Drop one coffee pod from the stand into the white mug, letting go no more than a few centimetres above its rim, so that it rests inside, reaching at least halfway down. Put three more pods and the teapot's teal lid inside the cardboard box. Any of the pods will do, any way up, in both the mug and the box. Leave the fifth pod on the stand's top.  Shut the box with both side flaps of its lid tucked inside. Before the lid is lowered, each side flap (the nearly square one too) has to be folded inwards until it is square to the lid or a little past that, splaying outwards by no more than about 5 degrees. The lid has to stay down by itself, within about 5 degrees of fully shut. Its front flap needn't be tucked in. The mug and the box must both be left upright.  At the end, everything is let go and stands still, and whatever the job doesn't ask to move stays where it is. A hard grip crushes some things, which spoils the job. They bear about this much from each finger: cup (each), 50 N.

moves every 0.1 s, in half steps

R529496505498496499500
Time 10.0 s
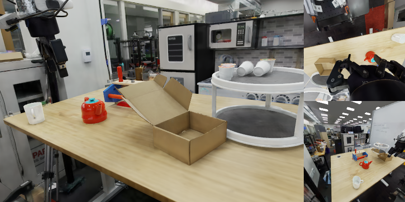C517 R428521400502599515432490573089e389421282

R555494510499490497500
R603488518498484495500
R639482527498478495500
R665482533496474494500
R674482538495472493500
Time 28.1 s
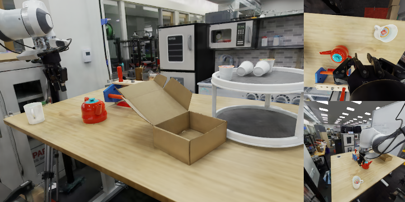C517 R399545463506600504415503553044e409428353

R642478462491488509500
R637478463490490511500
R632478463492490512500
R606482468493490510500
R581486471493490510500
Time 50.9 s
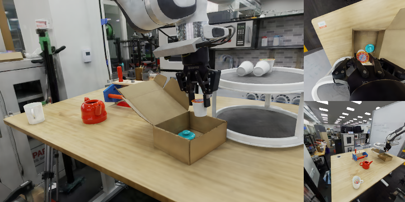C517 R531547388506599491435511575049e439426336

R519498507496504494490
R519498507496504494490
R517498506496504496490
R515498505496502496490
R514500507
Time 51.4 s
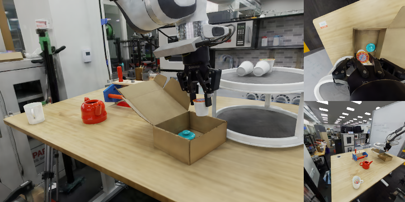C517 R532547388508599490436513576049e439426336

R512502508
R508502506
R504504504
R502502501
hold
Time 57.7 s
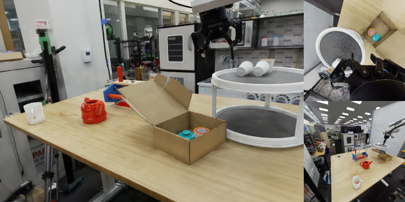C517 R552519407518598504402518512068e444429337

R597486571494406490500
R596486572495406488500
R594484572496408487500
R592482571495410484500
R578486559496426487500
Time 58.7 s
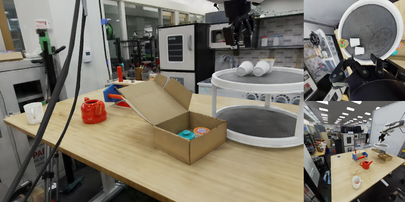C517 R575514423524596517424529442068e461445344

R499502506499492502500
R498502504499494502500
hold
hold
hold
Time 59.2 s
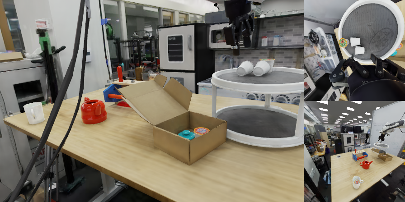C517 R575515423523596517426529440068e461446344

hold
hold
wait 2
R504528504498496499500
R511558510498494499500
R517580515498492499500
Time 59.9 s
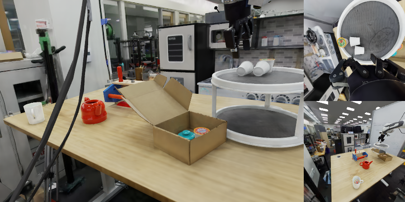C517 R575519424522596516426527438068e462448344

R524590519499494497500
R529574519501496494500
R529554519502498492500
R519538512
R513540506
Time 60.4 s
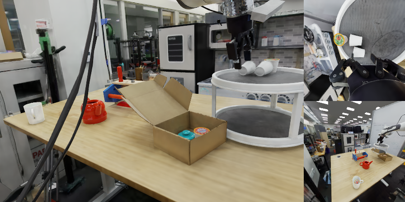C517 R578526426523596517428528437068e465453346

R507540504
R505538503
R504538502
R504538502
R504538502
R504538502
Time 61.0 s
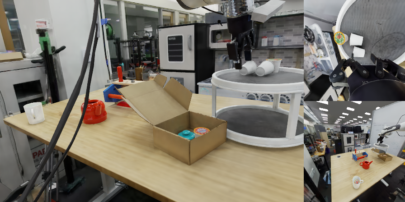C517 R579527426523596518428529437068e465453347

R502538501498500499460
R502538501498500499460
R501540498498500499460
R499546497497500501460
R496550494495500502460
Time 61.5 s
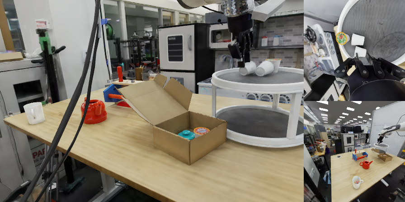C517 R580525427524595519429530437033e465453347

R496546494495500502463
R495546493495500502472
R495546493495500502481
R495544493495500502490
R495540493
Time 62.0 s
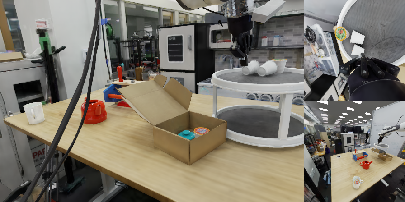C517 R580526427524595518428530437000e466454347

R495538493
R496538494
R496538494
R496538494
R496538494
R496538494
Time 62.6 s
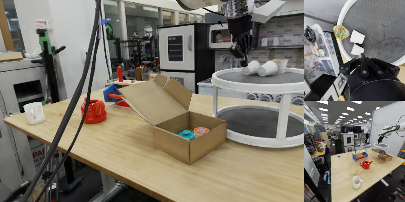C517 R579527427524595518428530437000e466454347

R496538494
R496536494
R496536494
R496536494
R496536494
R496536494
R496536494
R496536494
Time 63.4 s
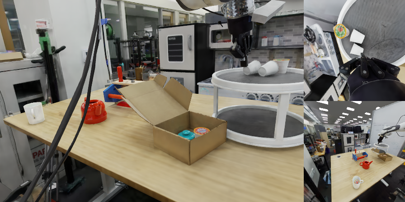C517 R579527427524595518428530437000e466454347

R496534494
R496534494
R496534494
R496534494
R496532494
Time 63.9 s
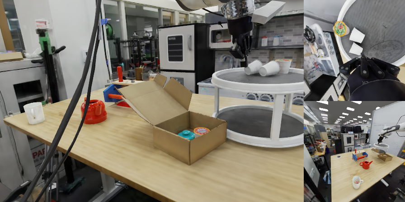C517 R579528427523595518428530437000e466454347

R496532494
R498526495
hold
R504480500
R502480501
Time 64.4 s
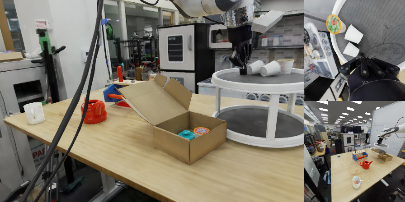C517 R579534426522596516428527436000e467456347

R502480501
R499482502
R496486500
R496492500
R495498497
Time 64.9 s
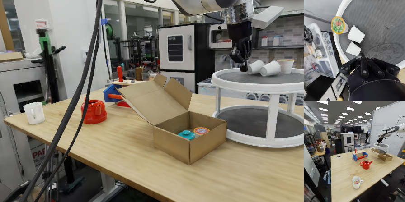C517 R579531427524596517429529436000e466455347

R496504496
R496504496
R499504497
hold
hold
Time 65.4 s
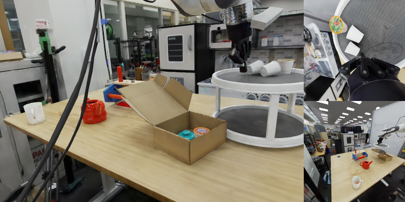C517 R579532427523596516429528436000e466455347

hold
hold
R499506497
R499512497
R497518496
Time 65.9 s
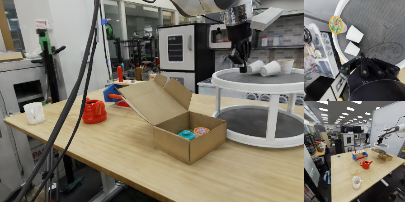C517 R579532427523596516428528436000e466455347

R496522496
R497516496
R499508497
R494506495500492500500
R490506493499484502500
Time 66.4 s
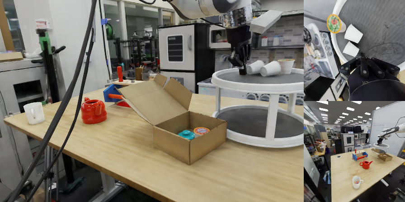C517 R578534426524596517429529436000e466454347

R484506487499472502500
R479506485501462503500
R476506481501454503500
R475506479501450503500
R472506479503448504500
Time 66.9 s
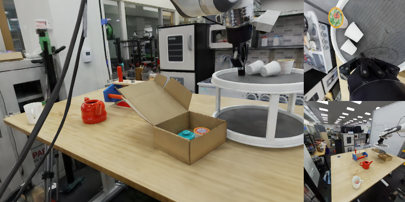C517 R576534424521596520444528422000e466451343

R472506479503448504500
R473506482504448504500
R474506480504450504500
R477506484504456506500
R479506485504460506500
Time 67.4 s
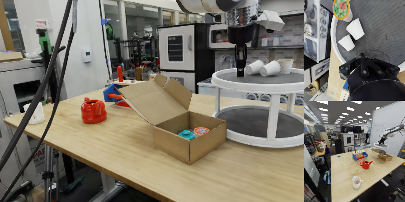C517 R573534420516596524468528409000e466448338

R481506488505472507500
R483506494504482509500
R485506495504488509500
R486506497503490508500
R486494497503492508500
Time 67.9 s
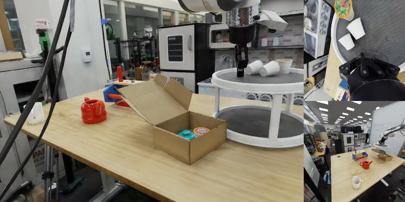C517 R573534419514596526475529407000e466447337

R486484497503492508500
R487462496503494508500
R487442496504496506500
R490424497504506506500
R493414501502514505500
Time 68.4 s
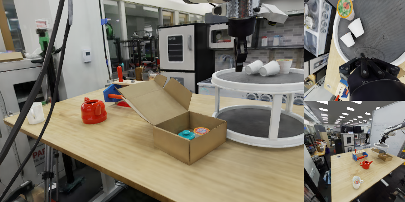C517 R571527418512596526475528407000e465445336

R502420510502538505540
R513430520500556504540
R521448526500570504540
R528460530499578502540
R530472526498568499540
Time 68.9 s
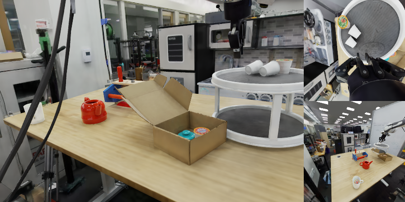C517 R571516421519596522443529423033e461442338

R531480522498558499540
R528488516498538499540
R526496511498522499534
R524502505498510499525
R522502504497506501517
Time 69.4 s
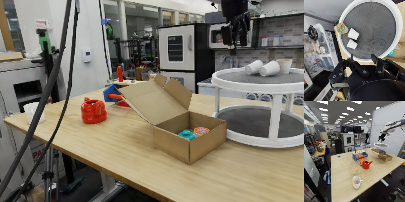C517 R572514423523596518429529435076e460443341

R521502506497504501508
R520500510
R521496511
R519488512
R515480510
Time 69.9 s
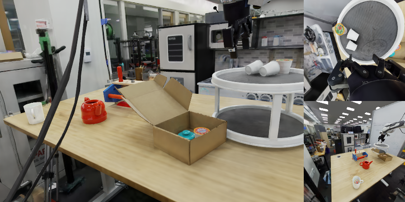C517 R574517423522596516428527436080e462446343

R510476507
R505480503
R501490498
hold
R497504496
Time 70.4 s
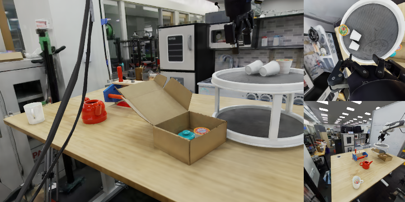C517 R575514424523596517428528436080e462447343

R496504498
R496504498
R496504498
R496502498
R496502498
R496500498
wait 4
R510504503505516498500
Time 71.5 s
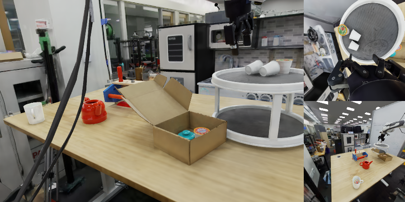C517 R575515424523596517428528437080e462447343

R522510504512532499500
R540518509518550500500
R553526515522560500500
R555532521522558500500
R555534530522550500500
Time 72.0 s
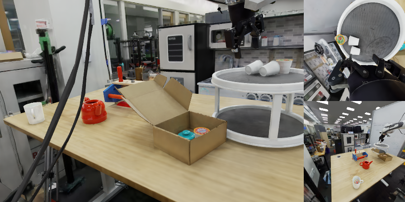C517 R580518422527595516412531464080e463449344

R546536532518534500500
R541538534514520498500
R537540534511510496500
R535540533510504498500
R533536532508502497500
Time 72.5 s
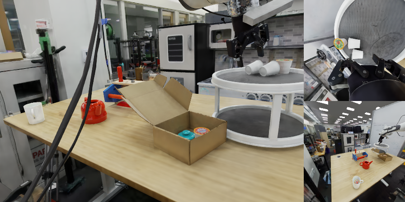C517 R584525424528595517408532475080e466454346

R531532531508502497500
R530530529508502497500
R529530528508502497500
R525520526508502497500
R523512525508502497500
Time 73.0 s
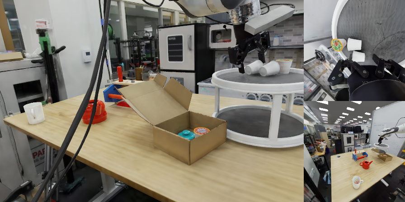C517 R586531426528594517408532475080e468459348

R520504523508502497500
R518500522506502496500
R516500521506502496500
R515502519506500496500
R514504516
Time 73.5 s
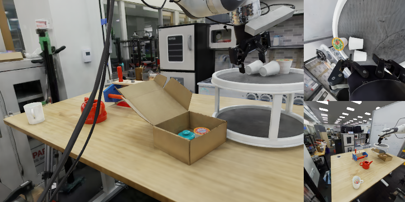C517 R587531428529594519409533476080e469460348

R511504510
R508502506
R504498502
hold
R498496499
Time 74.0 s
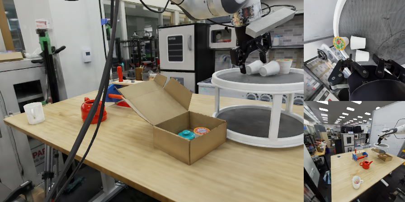C517 R589531429530593520409534477080e470463349

hold
R496500498
R497500496
R497500496
R497500496
R496500498
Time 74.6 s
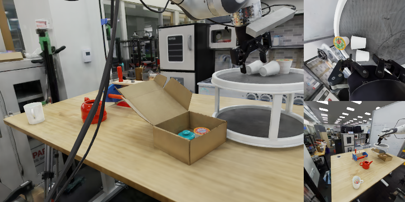C517 R589531429530593520409534477080e470463349

R496500498
R496500498499500502460
R496500498499500502460
R496500498499500502460
R496500498499500502460
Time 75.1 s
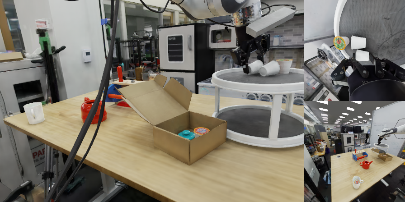C517 R589531429530593520409534476055e470463349

R496500498499500502460
R496500498499500502460
R496504496499500502460
R496504496499500502460
R496504496499500502460
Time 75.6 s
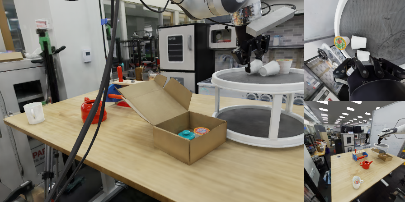C517 R589531429530593520409534477044e470462349

R496504496
R496504496
R496504496
R496504496
R497504496
R497504496
R497504496
R497504496
R499504497
R499504497
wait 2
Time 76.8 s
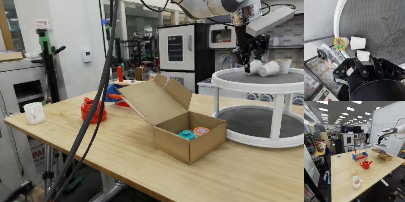C517 R588531429530593520409534476044e469462349

hold
R500506500
R500508500
R500508500
R502508501
R497508501500494500490
R493508501500488500490
R488508501500480500490
R484508501502474501490
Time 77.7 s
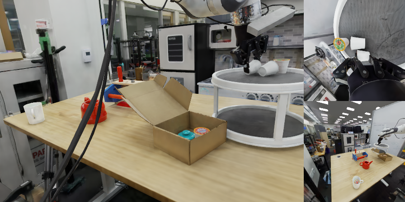C517 R587531429528594521411533470044e469461348

R482508500502468501490
R480508499503464499490
R479508498503464499490
R479508498501464498490
R481508497501464498490
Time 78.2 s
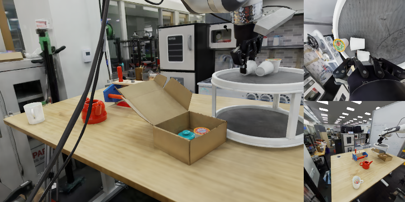C517 R583531428521594527419532450044e470457344

R484508496502466496490
R486508497503470499490
R488508496503474499490
R493508496503484499490
R496508498503492499490
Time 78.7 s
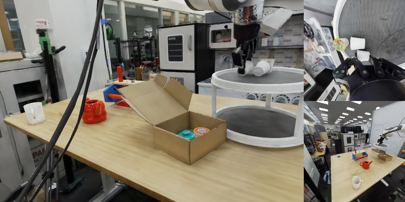C517 R580531427517594531429533437044e470455341

R500508500
R502508501
R504508502
R505508503
R505508503
R507508504
R507508504
R507508504
R507508504
R507508504
R507508504
R500482500500502500490
R495458497
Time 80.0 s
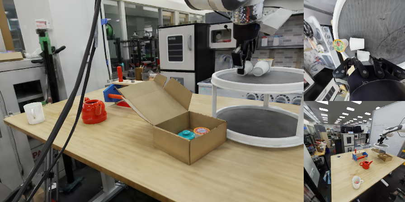C517 R579531427516594531430532436044e469453341

R462452479494502504490
R434446462490504506490
R398448440484506510490
R373450423479508512490
R357456411475510514490
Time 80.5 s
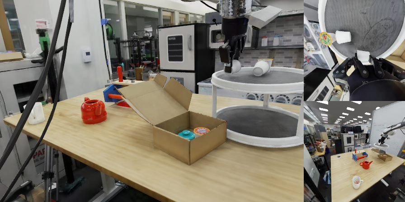C517 R563528420506597523429520432044e462443337

R349460404473512513490
R351462401472512511490
R353464400471512508490
R356472403470512507490
R359478407470510505490
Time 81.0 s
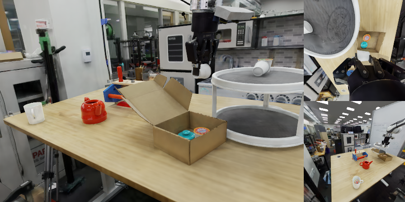C517 R533527403492600505427498432044e446428331

R373508419474510503490
R386536428477510502490
R420574445481510497490
R452600462487508496490
R490596488494506490490
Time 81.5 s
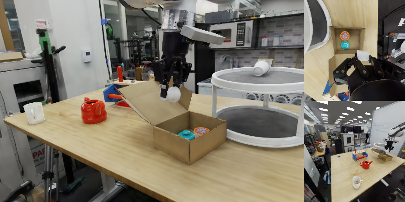C517 R508541388483598490427481435044e436422327

R517582506498506486490
R537544521502506483490
R546512530504506484490
R550490534504506484490
R552480535504506484490
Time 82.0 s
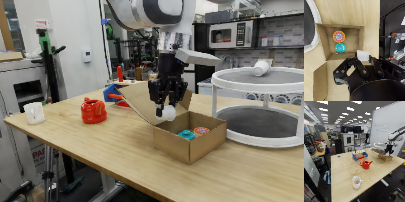C517 R505552385482598489427479435044e438423328

R552478535504504484490
R552478535504504484490
R543480530502504487490
R530488521502504492490
R516498513
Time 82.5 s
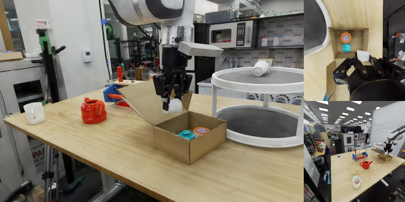C517 R511548390489599491424486437044e438423329

R509506504
R503508499
R500506500
hold
hold
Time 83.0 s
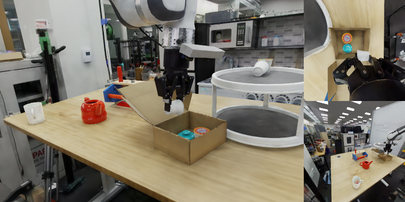C517 R512549390489599491424486437043e440424330

R498496499
R498496499
R496496498
R496498498
R496498498
R496498498
R496498498
R500522500
R504546502500498500490
R504580502
R504608502
R502608501
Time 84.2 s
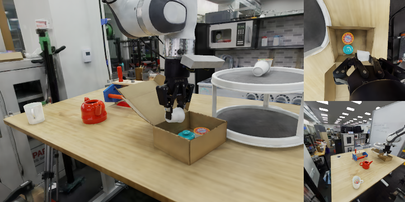C517 R512558390489599491424486436043e443426332

R503598499
R503572499
R503552499
R503532499
R504520500
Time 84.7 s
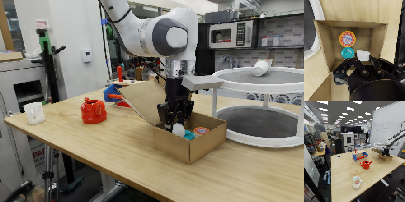C517 R512570390488599491425485436043e449431335

R505512498
R505508498
R504508497498500499514
R504508497498500499509
R504508497498500499509
